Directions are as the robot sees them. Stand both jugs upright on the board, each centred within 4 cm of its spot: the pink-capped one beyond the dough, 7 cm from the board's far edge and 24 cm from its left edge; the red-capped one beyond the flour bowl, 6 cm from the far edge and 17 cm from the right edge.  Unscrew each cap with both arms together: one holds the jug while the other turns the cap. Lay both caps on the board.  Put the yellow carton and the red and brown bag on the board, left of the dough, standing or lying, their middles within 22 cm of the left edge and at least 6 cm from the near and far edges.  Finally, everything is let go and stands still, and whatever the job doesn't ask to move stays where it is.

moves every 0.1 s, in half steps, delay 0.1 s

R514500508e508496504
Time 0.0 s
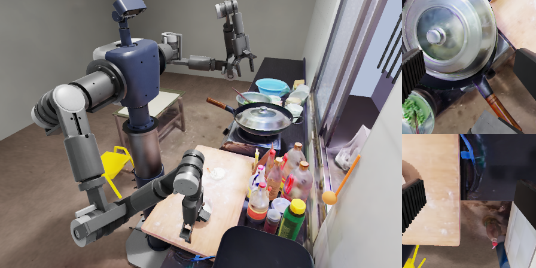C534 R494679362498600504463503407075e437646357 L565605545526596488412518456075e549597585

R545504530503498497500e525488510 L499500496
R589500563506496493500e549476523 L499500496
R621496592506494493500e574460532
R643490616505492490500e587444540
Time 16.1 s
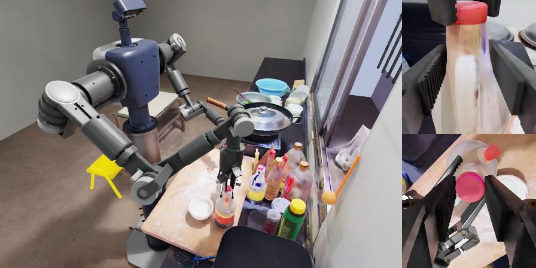C534 R529670403500600501415500448027e466629380 L528680400483518403401500517040e499656551

R500496494497410499490
R500496494498410501490
R500494496498452501490
R500490494498494501490
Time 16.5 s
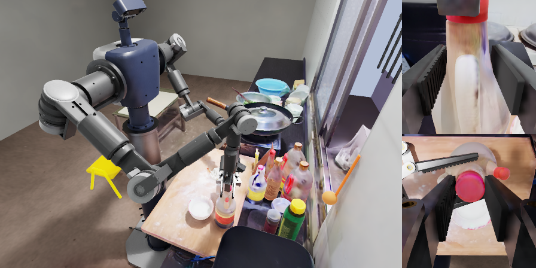C534 R529669403500600500464500407027e466624373 L528680400483518403401500517040e499656551

R499484498
R502480499
R502486499
R502494499
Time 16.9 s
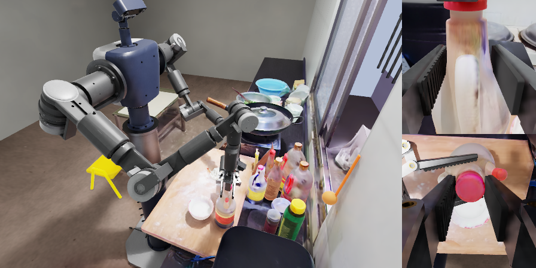C534 R529667403500600500465500406027e467622372 L528680400483518403401500517040e499656551

hold
hold
hold
L500500500500500500517
L500500500500500500517
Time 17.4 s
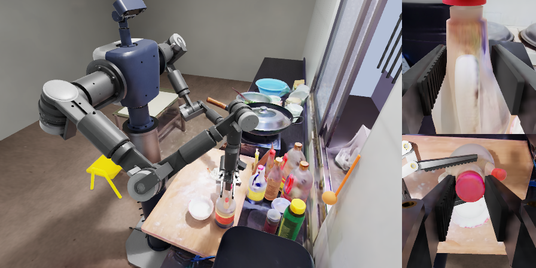C534 R529667403500600500465500406027e467622372 L528680400483518403401500517041e499656551

L500500500500500500514
hold
hold
hold
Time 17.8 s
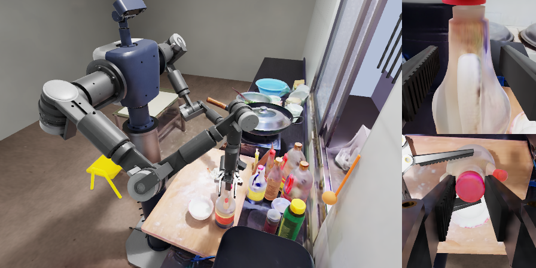C534 R529667403500600500465500406027e467622373 L528680400483518403401500517054e499656552

hold
R500486500 L502488516500500500507
R500474500 L505474532500500500507
R503460501 L510462550501500497506
R501452502 L512456562e537506576
R503452501 L511454560e538500575
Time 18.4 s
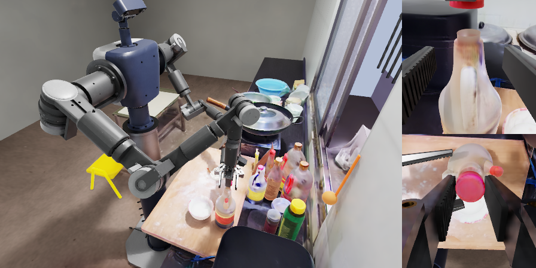C534 R529660403500600500466500406027e469619373 L529672407483518403401499517060e501657559

R503454501 L514464561
R502472499 L511478534
R503492501 L505498509
hold
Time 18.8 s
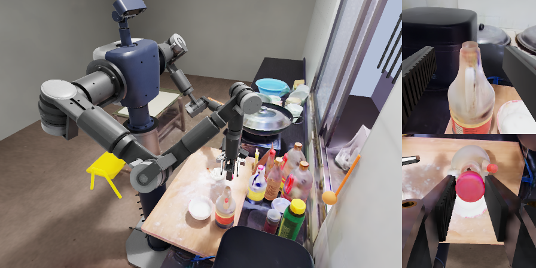C534 R529653403500600500466500406027e471614373 L531666416484518403401500517060e506658570

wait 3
L498500501e502498499
L492500496503504503500e511492494
L488500492510508503500e525480487
L487498488514508503500e536470482
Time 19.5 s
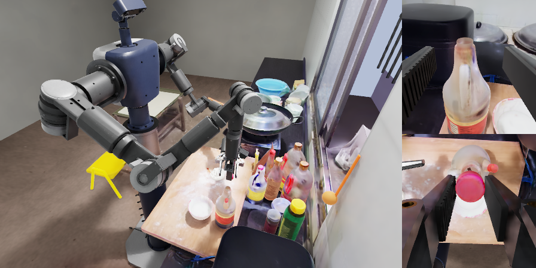C534 R529653403500600500466500406027e471614373 L530667416481520404402498519060e508656569

L484500487518510504500e546460479
L488504490525510504500e552450474
L496506495530508502500e558440472
L504510500534506500500e560430472
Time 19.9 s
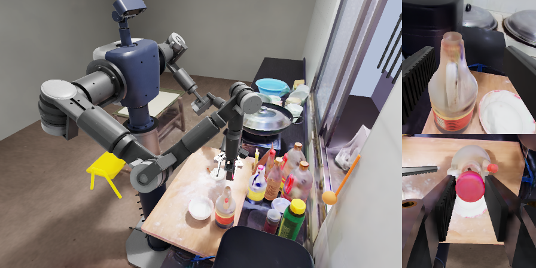C534 R529653403500600500466500406027e471614373 L526669414473538411404488525060e519646564

L520512508536500499500e557424470
L536512517540494498500e555418471
L549512524541490496500e554410472
L567508531541484491500e548406474
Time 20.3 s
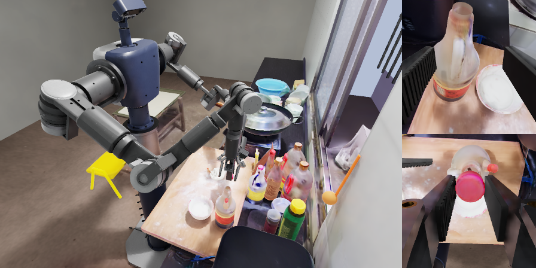C534 R529653403500600500466500406027e471614373 L530672417474559424404480518060e529632559

L580502539541480489500e542406474
L590490541536476489500e534408477
L597482543531470486500e529410481
L596476546529470485500e524416485
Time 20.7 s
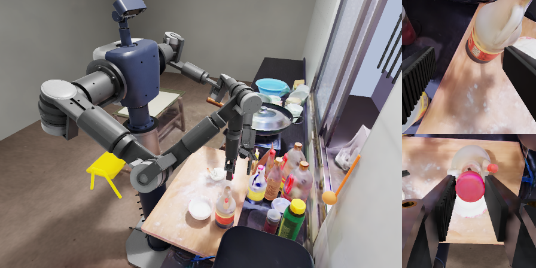C534 R529653403500600500466500406027e471614373 L548673426490581442402484494060e537613554

L591470545524472485500e516424486
L583466540519474487500e513434489
L568468535515478488500e507446491
L552472526511482490500e504460494
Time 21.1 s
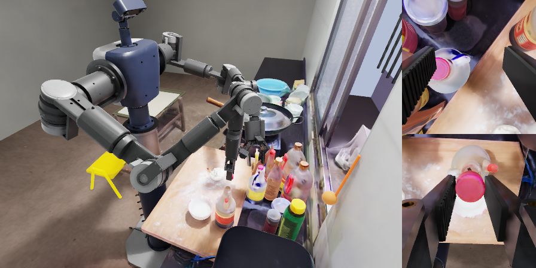C534 R529653403500600500466500406027e471614373 L565668435509590456404495472060e540599551

L531482514506490493500e503476497
L510494505e503492501
hold
hold
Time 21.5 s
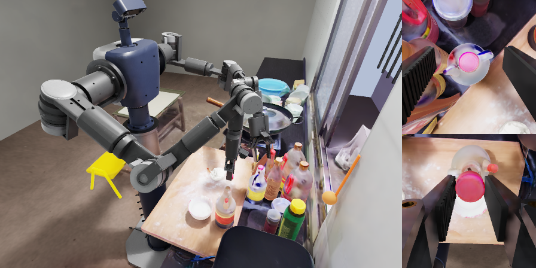C534 R529653403500600500466500406027e471614373 L571665438515591461406500465060e541594550

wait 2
R501502504499498498490e499502498
R507512519499494496490e500500500
R513528540499488496490e502500506
R513542557497482497490e503498509
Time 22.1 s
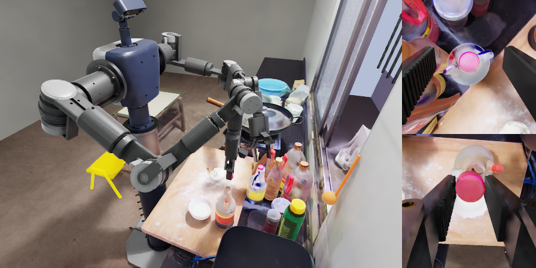C534 R530655406501600499469500405027e471614373 L571665438515591461406500465060e541594550

R512554574496480495490e504496511
R506566585498478494490e504496511
R496578593499476496490e505494513
R483590594497476499490e507490514
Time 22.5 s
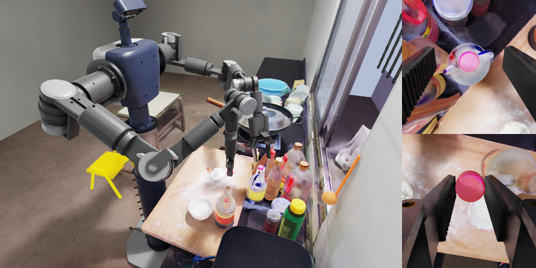C534 R532668424506600499484500401027e472614375 L571665438515591461406500465060e541594550

R471598589498476501490e507488514
R461604578499478503490e507488512
R451606565499480503490e508486510
R446608550499484503490e508486510
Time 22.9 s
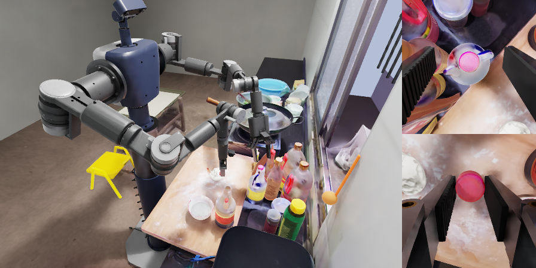C534 R525689443506600501500501400027e473612378 L571665438515591461406500465060e541594550

R443602532498488505490e508484510
R446594516498490505490e508484510
R453582505498494505490e507484508
R459570494497496503490e507484508
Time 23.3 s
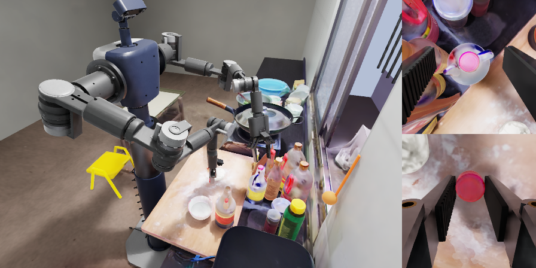C534 R513712451501600502508502400027e475608380 L571665438515591461406500465060e541594550

R470556488e507486506
R480540486496498501490e504490505
R490522489e504496505
R495508498e501498502
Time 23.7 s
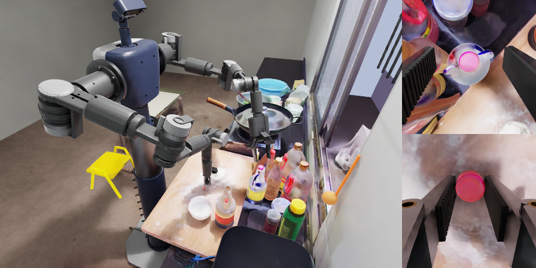C534 R508721449501600500510500400027e476606380 L571665438515591461406500465060e541594550

hold
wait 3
R502504499
R500508500
R498508501
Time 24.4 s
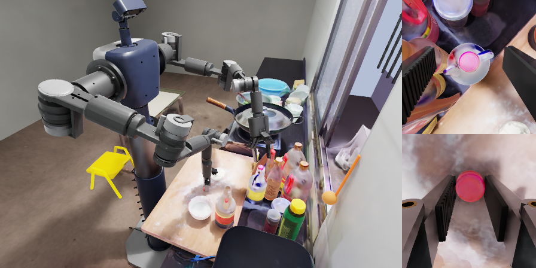C534 R508722449501600500509500400027e476606381 L571665438515591461406500465060e541594550

R500506500
R500504500500500500517
R498500501500500500517
R500500500500500500515
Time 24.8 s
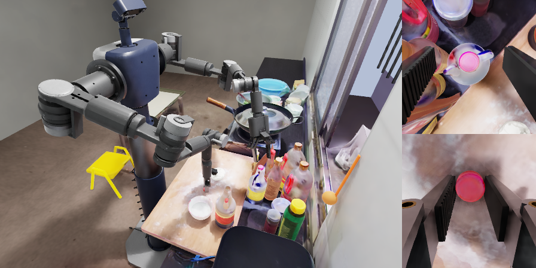C534 R508722449501600500509500400032e476606381 L571665438515591461406500465060e541594550

R500500500500500500505
hold
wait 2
R500484500500500500506
R500468500500500500506
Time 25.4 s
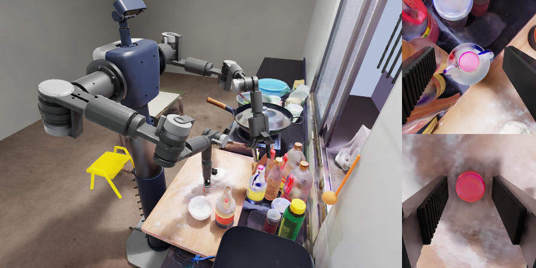C534 R508722449501600500510500400042e476606381 L571665438515591461406500465060e541594550

R504458499500500500510
R504454499500500500508e500484487
R504472499500500500505e499494492
R501494502
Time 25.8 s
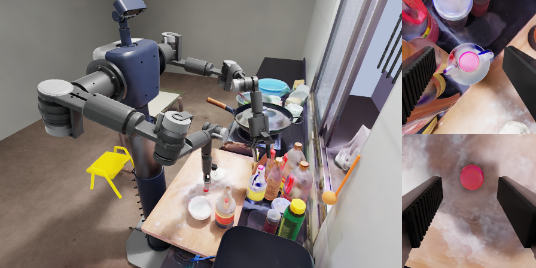C534 R508714449500600500510500400051e476603379 L571665438515591461406500465060e541594550

hold
hold
L500510500
L500520500
L501524502500500500496
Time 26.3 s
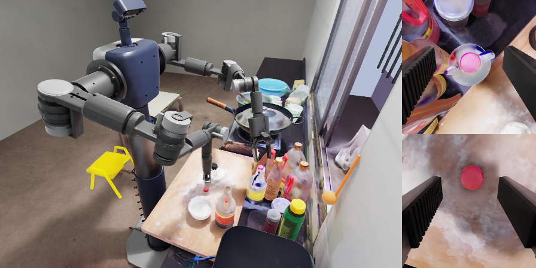C534 R508714449500600500510500400051e476603379 L572666438515591461406501465060e541594550

L501526502
L499528503500500500493
L499526503
L499526503501500502491
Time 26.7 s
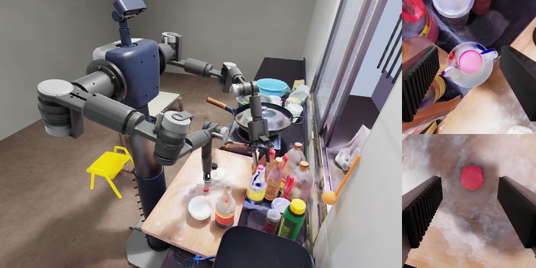C534 R508714449500600500510500400051e476603379 L572671438516591461406501465054e540597551

L498526501501500502493
L500524500500500500489
L500522500500500500494
L499512503500500500460
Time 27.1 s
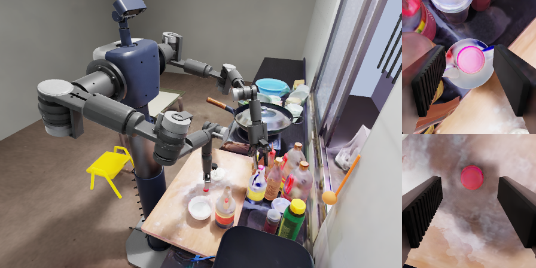C534 R508714449500600500510500400051e476603379 L572676438515591461406501465042e540600551

L499504503500500500460
L500502500500500500473
L500500500500500500474
L500500500500500500474
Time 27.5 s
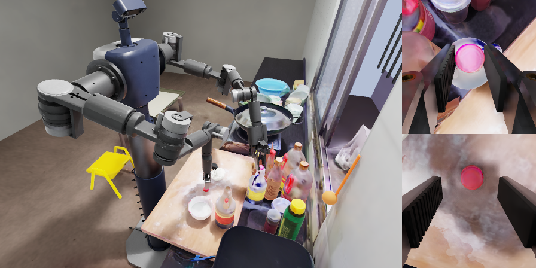C534 R508714449500600500510500400051e476603379 L571676438515591460406501465026e540600551

hold
L500484500
L500470500
L500444500
L501418497e511444500
L503444497e506458500
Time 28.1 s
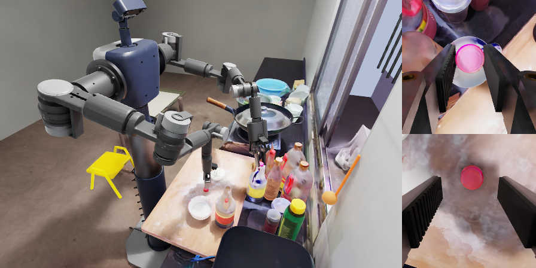C534 R508714449500600500510500400051e476603379 L571670439515591462406500465025e541597551

L508480499
L502496499
hold
hold
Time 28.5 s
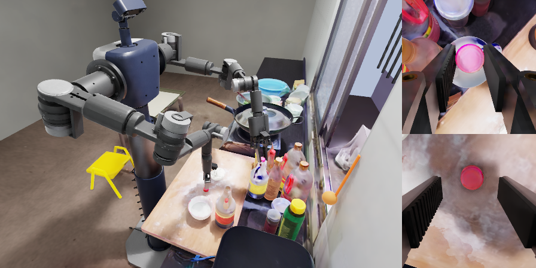C534 R508714449500600500510500400051e476603379 L571665439515591461406501465025e541592551

hold
hold
L488504502501506502490e499510503
L454514513503518503490e498540511
L421522529504528505490e496576525
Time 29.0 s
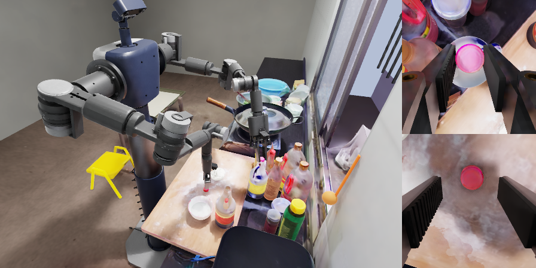C534 R508714449500600500510500400051e476603379 L569665440514591461405501469025e541595552

L407522543500536506490e490604536
L418514556498536505490e480618544
L440508569497530503490e469620543
L464506575494522502490e463610544
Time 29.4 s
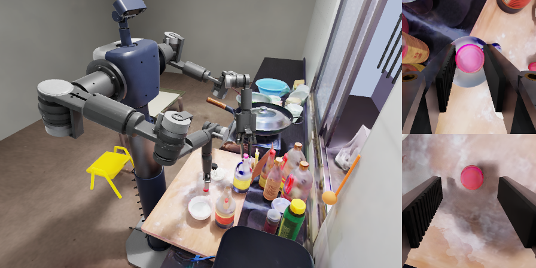C534 R508714449500600500510500400051e476603379 L553668450502592461400500495025e538614559

L483506568494512500490e466588540
L493506545496506501490e476554526
L495502517e490520508
hold
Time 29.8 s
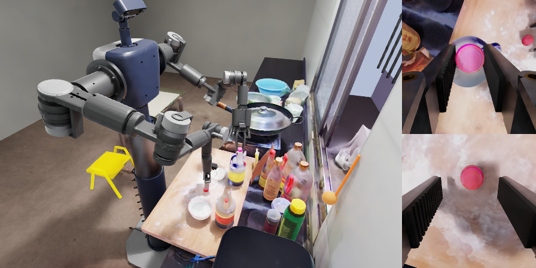C534 R508714449500600500510500400051e476603379 L550669463498591459400499504025e533630566

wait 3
L500502500
L500504500
L500506500
L500504500
L500504500
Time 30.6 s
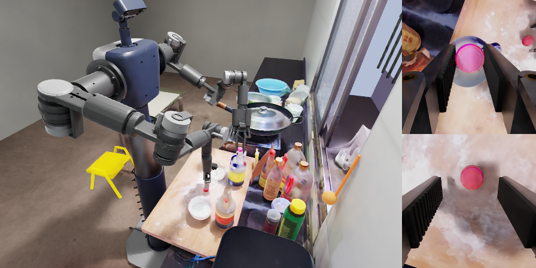C534 R508714449500600500510500400051e476603379 L550669463498591458400500504025e532631566

L500504500
L500506500
hold
hold
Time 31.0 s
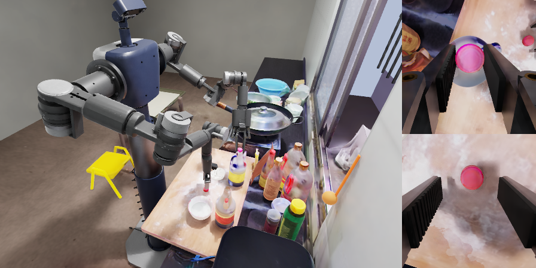C534 R508714449500600500510500400051e476603379 L550670463498591458400500504025e532631566

L500504500
L500506500
L500504500
L500500500
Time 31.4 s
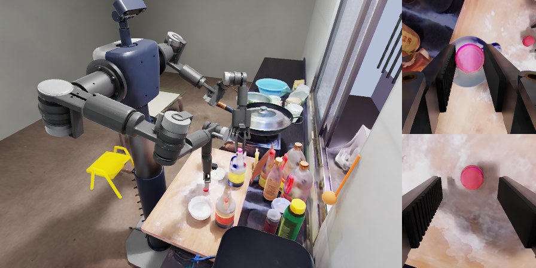C534 R508714449500600500510500400051e476602378 L550670462498591458400500504025e532631566

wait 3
R512490504505498483500
R524480508507496468500
R521476505508492465500
R522478502507492466500
R520478503507494466506
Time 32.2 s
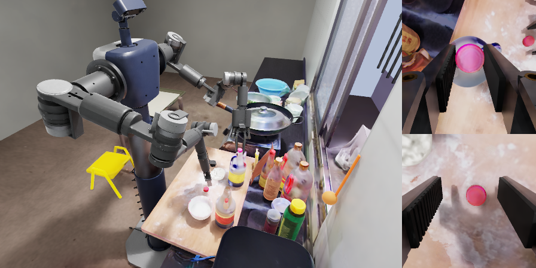C534 R513710451523597506513503401051e474599372 L550670462498591458400500504025e532631566

R520478508508492465506
R519480506508492465506
R519480506507494466500
R516480509507494466500
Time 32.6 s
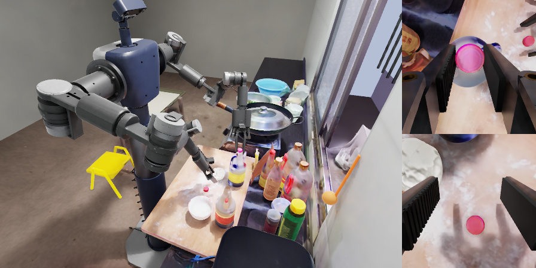C534 R519705452549586513518505402056e472599366 L550670462498591458400500504025e532631566

R514482510508492465500
R514484508507492468500e484530487
R515484507507494468500e484534491
R517480511508494465506
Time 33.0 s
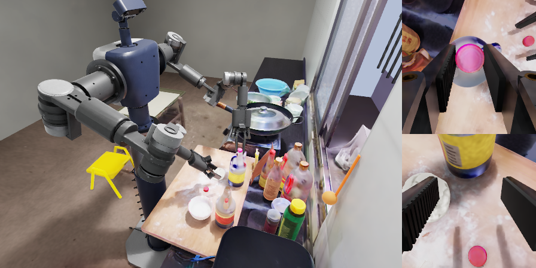C534 R525699455570569521525505403057e468605363 L550670462498591458400500504025e532631566

R514486508507494468506
R513488506507494468506
R515486507507494466500
R513490506507494468500e475548501
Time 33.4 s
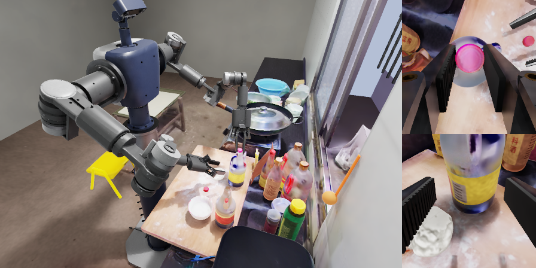C534 R530693457584545529530504405062e463616361 L550670462498591458400500504025e532631566

R515488507509494467500e479544506
R518486508505494468500
R519488510505496473500
R530480512503498486500
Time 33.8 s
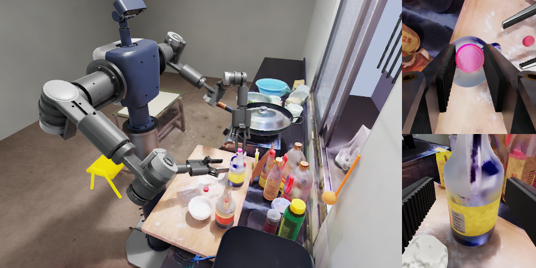C534 R535689458592521534535501406062e459624361 L550670462498591458400500504025e532631566

R540474515
R549462518
R549462518
R547464517
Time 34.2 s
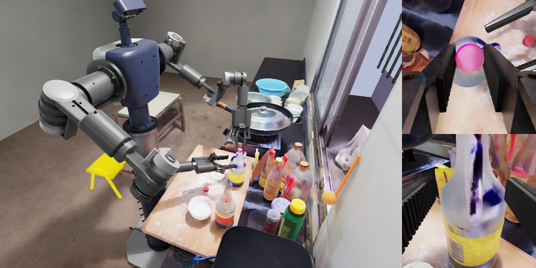C534 R542684461592518534535501406062e461624364 L550670462498591458400500504025e532631566

R545464518
R537470514499500498490
R528476511501500497490
R515488505502500499461e514484510
